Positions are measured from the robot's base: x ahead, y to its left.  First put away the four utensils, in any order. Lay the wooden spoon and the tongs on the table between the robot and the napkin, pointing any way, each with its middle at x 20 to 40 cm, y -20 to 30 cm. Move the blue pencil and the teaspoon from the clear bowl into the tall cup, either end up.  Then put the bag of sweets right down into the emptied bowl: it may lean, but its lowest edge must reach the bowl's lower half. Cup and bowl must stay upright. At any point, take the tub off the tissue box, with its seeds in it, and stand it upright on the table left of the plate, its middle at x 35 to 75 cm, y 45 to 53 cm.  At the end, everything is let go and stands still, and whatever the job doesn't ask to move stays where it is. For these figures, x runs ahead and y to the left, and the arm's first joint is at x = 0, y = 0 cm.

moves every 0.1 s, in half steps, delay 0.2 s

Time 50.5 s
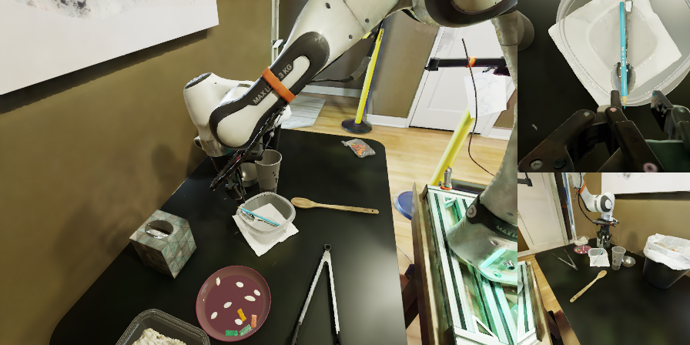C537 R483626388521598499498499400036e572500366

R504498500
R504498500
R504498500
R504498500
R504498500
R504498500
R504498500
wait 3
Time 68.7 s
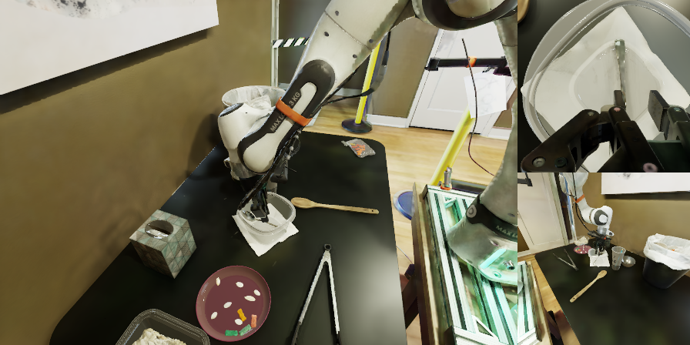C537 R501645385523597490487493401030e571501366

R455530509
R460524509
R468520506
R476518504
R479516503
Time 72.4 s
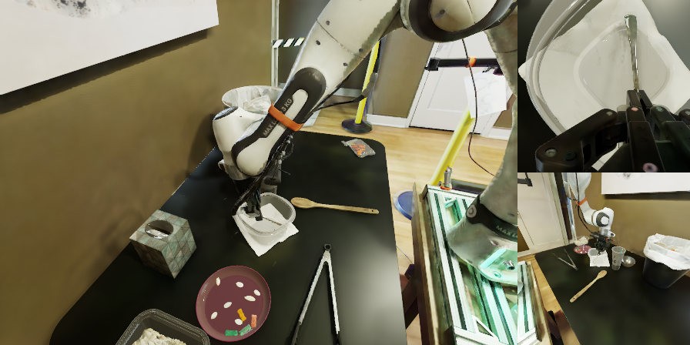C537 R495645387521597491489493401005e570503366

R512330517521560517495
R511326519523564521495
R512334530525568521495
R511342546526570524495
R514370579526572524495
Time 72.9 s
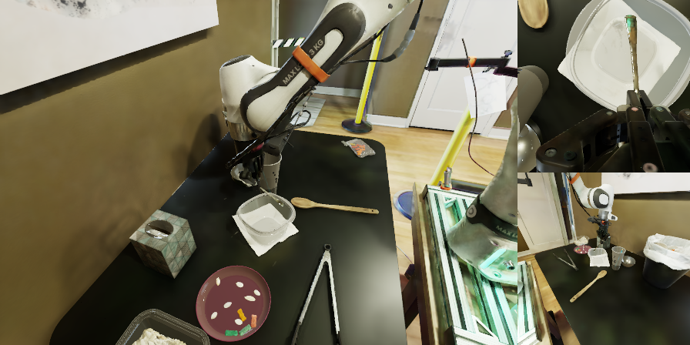C537 R495616392509600497460501408005e585487361

R514396606527572527495
R513432631525570526495
R510460646525568526495
R506484655523566525495
R503498660523564525495
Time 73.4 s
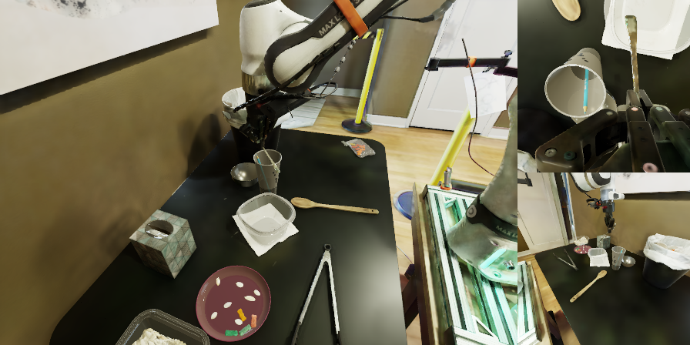C537 R498593410496599514424506435005e600477358

R498508648522558524495
R493518640521552521495
R484516595515536514495
R477512555509522509495
R468504529506510505495
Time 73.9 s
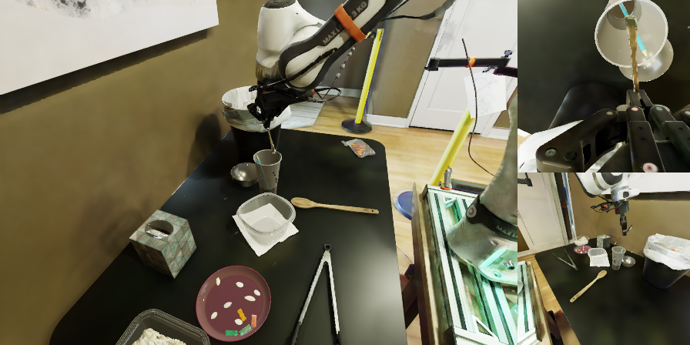C537 R504592437492595528406501467005e600478361

R467498517506506505495
R470496516504504504495
R471498514504504504495
R476500513
R482502509
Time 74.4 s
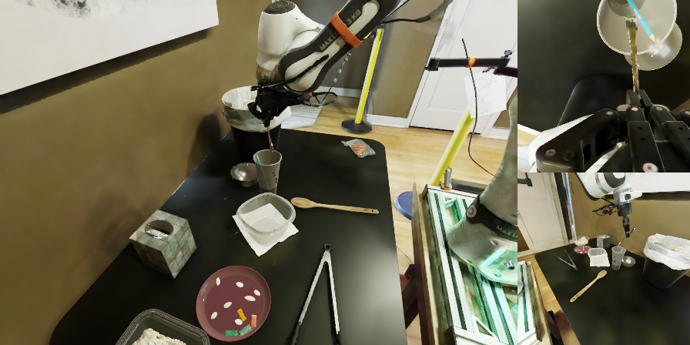C537 R503592441491595531404500473005e598479363

R491504504
hold
hold
R503498499
R503496499
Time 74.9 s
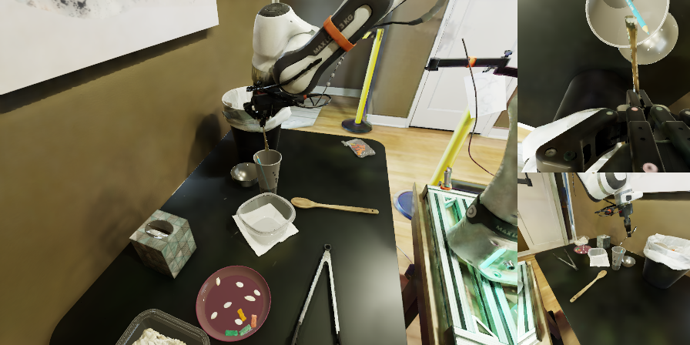C537 R500593442491594533403499474005e595480363

R504498497
R504498497
R502498496
R502498496
R502498496
R504498497
R504498497
R504498497
R504498497
R504498497
R504500496
R504502496
R504502496
R504502497
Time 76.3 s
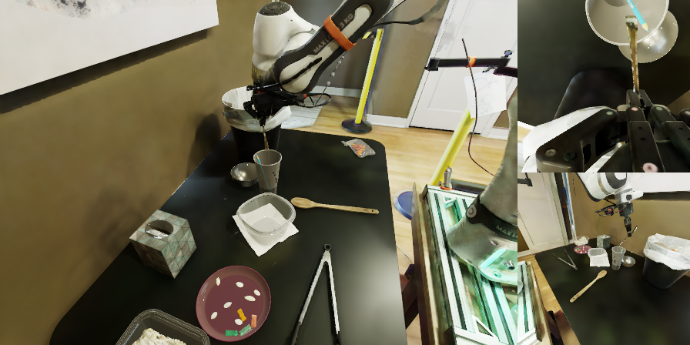C537 R500592443490594533403499474005e595480363

hold
hold
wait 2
R502528492504498500495
R503554486508498502495
R504584478514500503495
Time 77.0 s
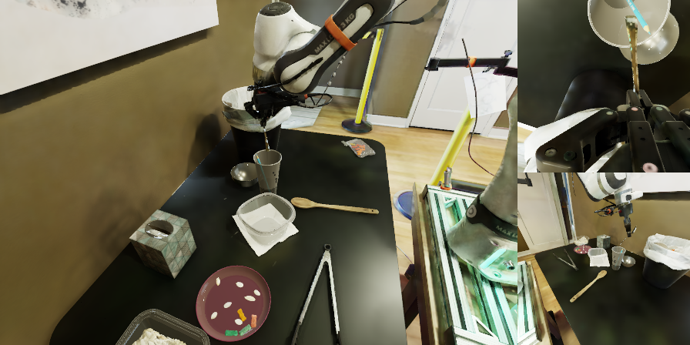C537 R501593442490594533403499474005e595480362

R504606478520502505495
R504614479520502505495
R501616480520502505495
R499602488513502504495
R496588496512502504495
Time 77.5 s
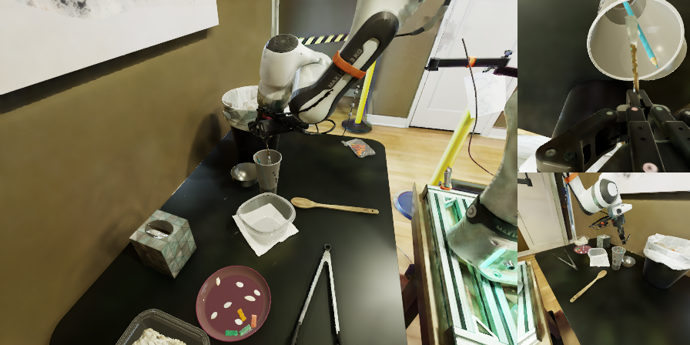C537 R503607437488591539404500473005e591482361

R492572503508502502495
R491562509508502502495
R490552511505500503495
R489544513
R488530514
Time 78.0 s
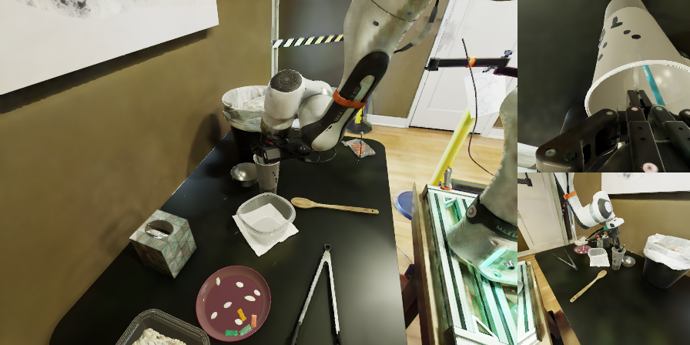C537 R504622433488590543404499473005e582488358

R488518514
R486510515
R486506515
R486504515506500501514
R486504515506500501510
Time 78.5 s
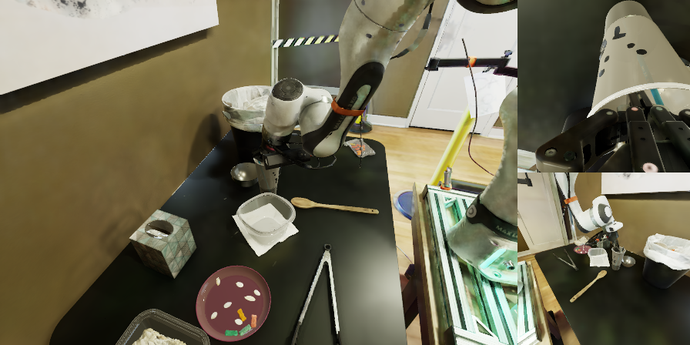C537 R504626433487590543404499473005e579491358

R487506512504500500510
R489506508
R494506504
R497504501
hold
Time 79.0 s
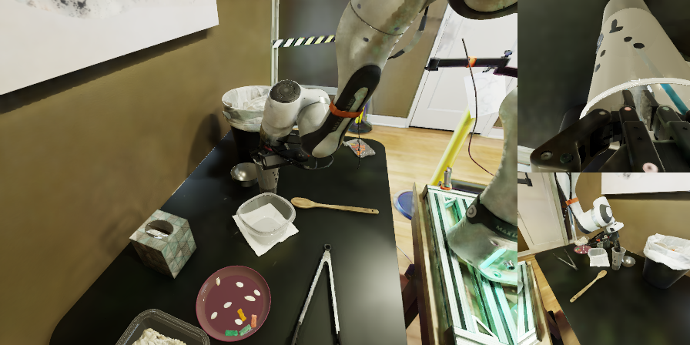C537 R503627435487589545404499473015e577492358

hold
hold
hold
hold
hold
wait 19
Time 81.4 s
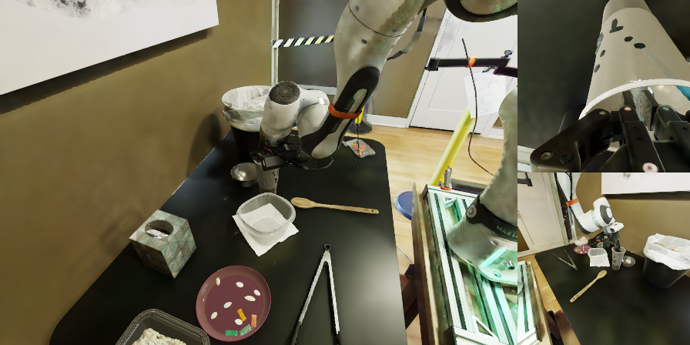C537 R503627435487588545404500473015e577493358

R502476492
R503454486
R504418482
R511390483
R548382506497502496500
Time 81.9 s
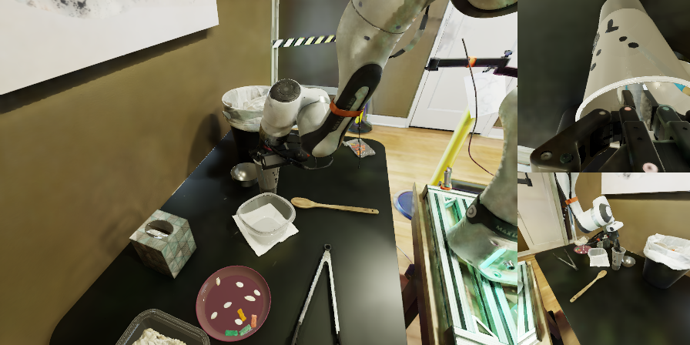C537 R502625433486589544404498473015e579491358

R586388529494502495500
R631426556487502494500
R658462572483502494500
R670488580481502493500
R670500580480502495500
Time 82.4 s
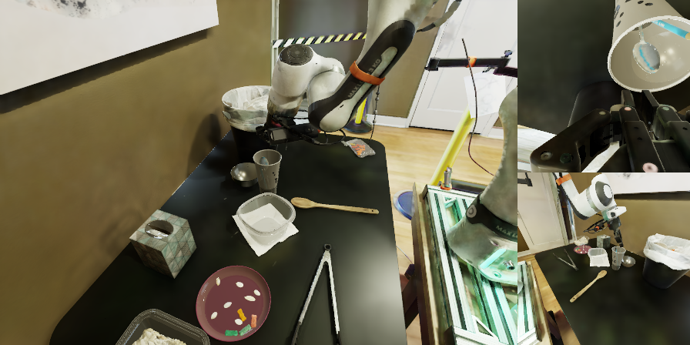C537 R512607437488590542403499475015e594480359

R658504578481502497500
R650506579482500500500
R644510583482500500507
R641516588482500500507
R636522595485500499513
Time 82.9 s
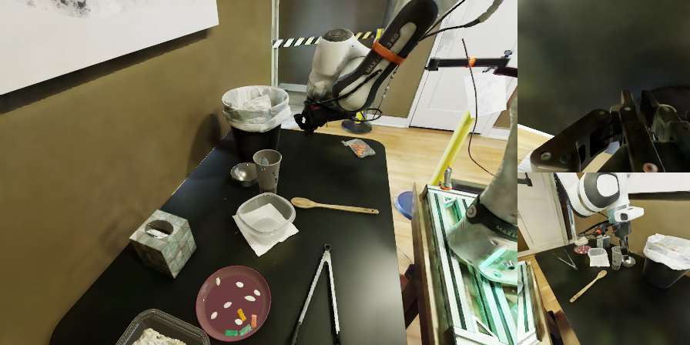C537 R544608452493595531402500479016e608475366

R634528598485500499508
R632540604484500496516
R628550611482502496510
R623558621483502494521
R617566628481502493512
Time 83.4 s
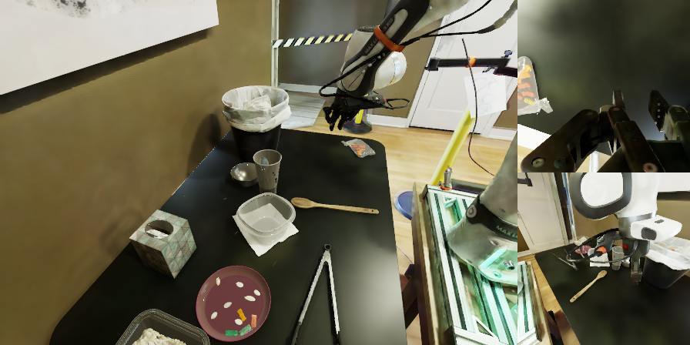C537 R572612468494598521402498481035e613476373

R614572630480502495525
R610578633480502495515
R608582637482502496527
R608584637481500497519
R598580627483500498521
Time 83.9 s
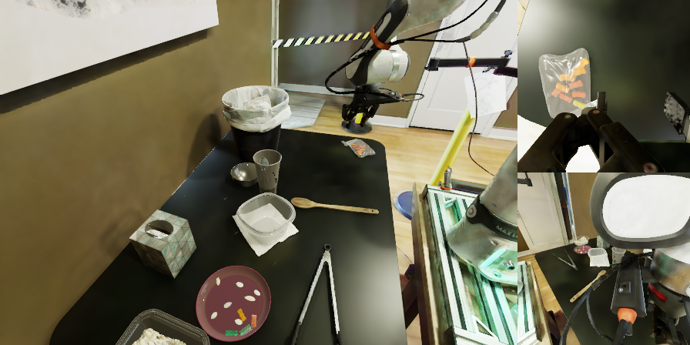C537 R597621486498600510401499484063e611484388

R588576620485500499512
R552558588489500499509
R519542561493500501500
R495528538
R486518524
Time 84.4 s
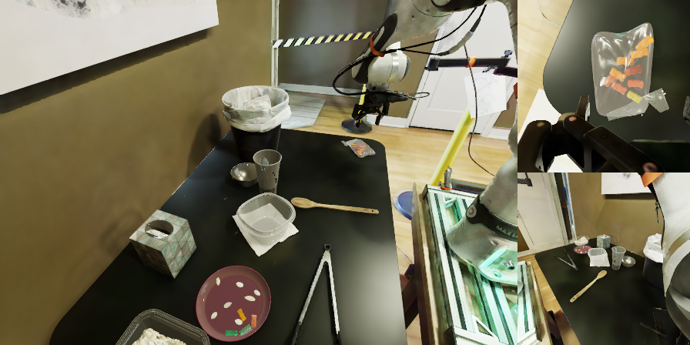C537 R616631503501600501401501485088e613497405

R488514519
R495512515
R498512513
R502512510
R502508505
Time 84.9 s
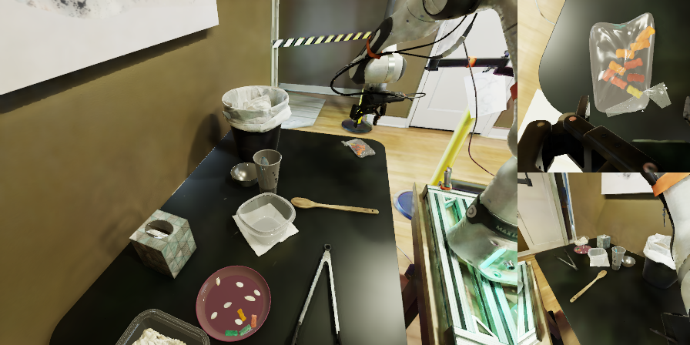C537 R615633506500600500401500485088e612500407

R501504503
hold
R499496497
R499496497
R500496496
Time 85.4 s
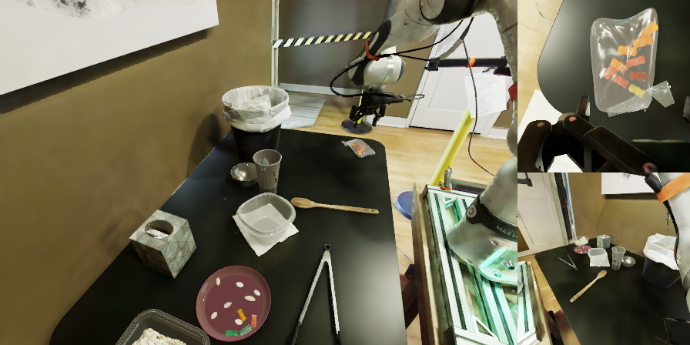C537 R615635507500600499401500485088e612502409

R500496496
R500496496
R500496496
R500496496
R500496496
R500496496
R500496496
R500498496
R500498496
R500500496
R500500496
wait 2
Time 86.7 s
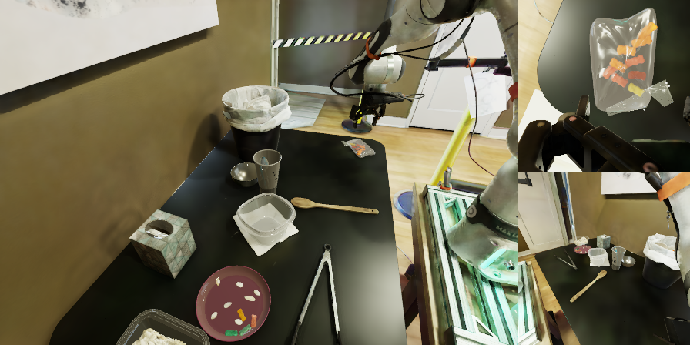C537 R615634507500600499401499485088e612502409

hold
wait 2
R502528501502496501500
R504558497
R504584497502494501500
R507606504
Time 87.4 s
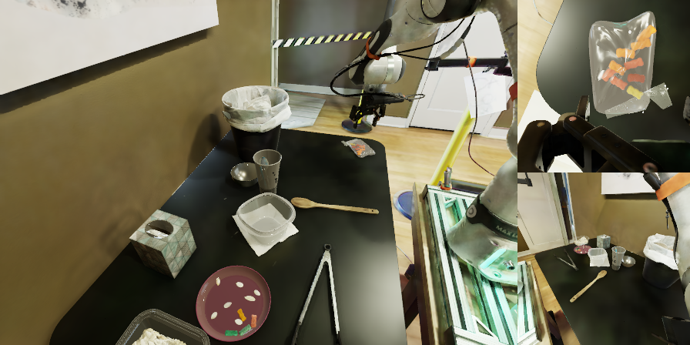C537 R615635506499600499401499484088e612502409

R509606509
R509600513503496499500
R505584521
R505572527
R503558530
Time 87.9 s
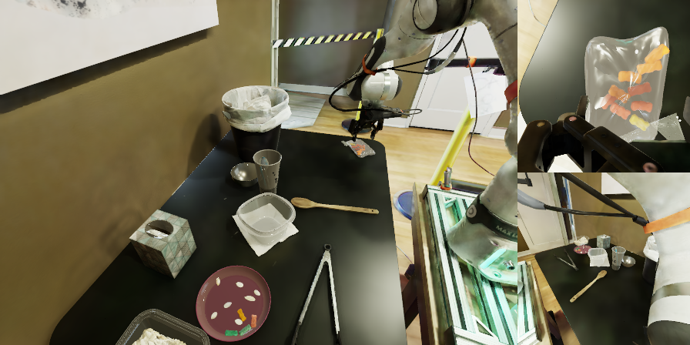C537 R615650502499600497402499481088e612508413

R503552530
R504546529
R502544528
R503536526
R503528526
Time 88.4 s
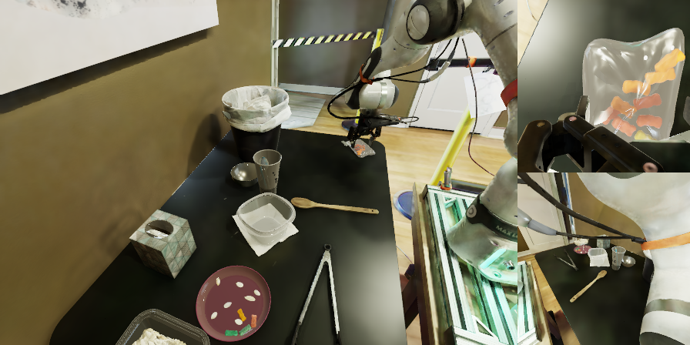C537 R615658502500600497402499480088e611514416

R504522524
R504518524
R502518523
R502518523
R504518520504502500460
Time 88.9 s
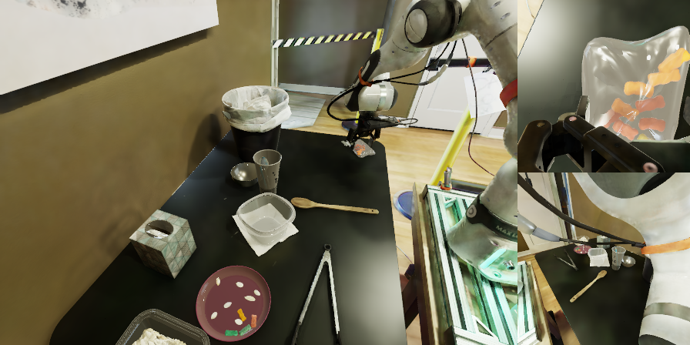C537 R615659503500600497402499480088e611515417

R503514513503502499460
R501508507503500499460
R498502504500500500460
R496502498500500500460
R499502497500500500460
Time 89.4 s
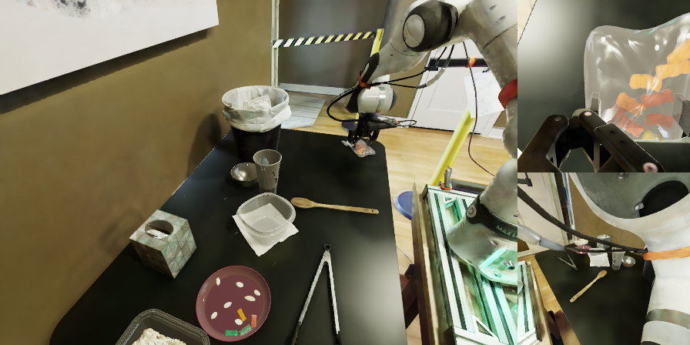C537 R616661506499600500402499481070e612518418

R500502496500500500460
R500502496
R500502496
R500502496
R500502496
R500500496
R500500496
R500502496
R500502496
R500500496
R500502496
R500502496
R500500496
R500468496
R500434496
R495394488
R490358479498496499490
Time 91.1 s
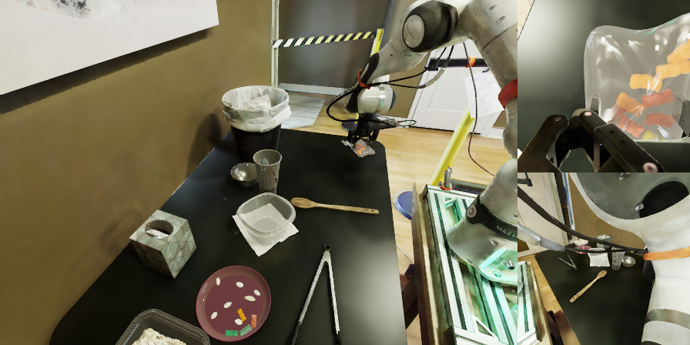C537 R616661506499600500402499481070e612517418

R468348439496486498490
R447354400495478497490
R425382360493470496490
R411408333494464495490
R409424323496460496490
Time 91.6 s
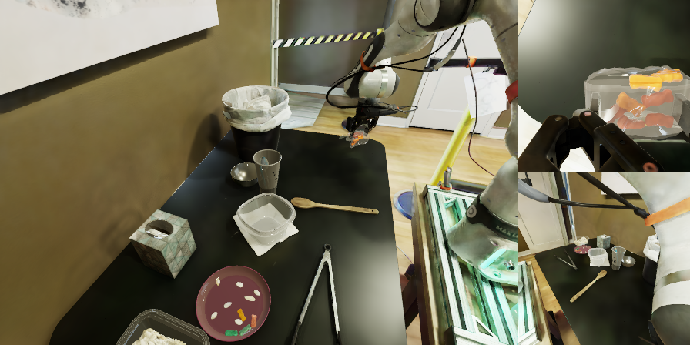C537 R609643504498600502403498474070e611505410

R410430326498460495490
R413432329499458497490
R413430334501458498490
R411430337501460498490
R412430340503460499490
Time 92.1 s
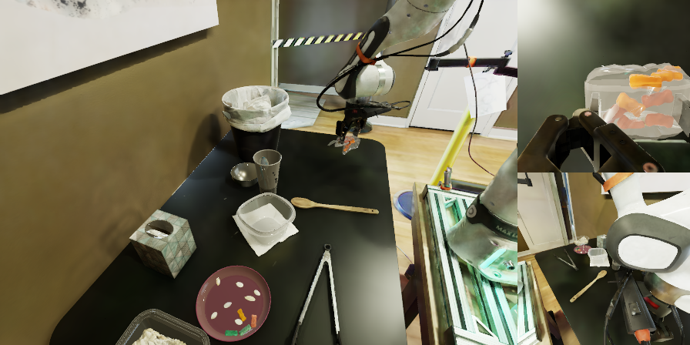C537 R587634477499600499413499451070e607489393

R411430342503462499490
R412432345503464499490
R410434348503464499490
R411436351502464501490
R410442353503464499490
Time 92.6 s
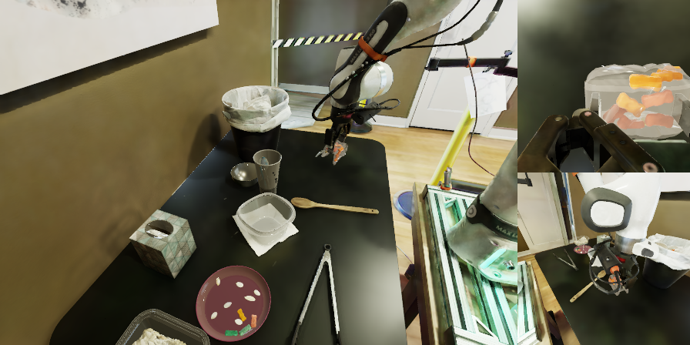C537 R566626449500600498430499428070e608479377

R412446353501466498490
R414452354501466498490
R413458356502466496490
R411468360502464496490
R409476363503464495490
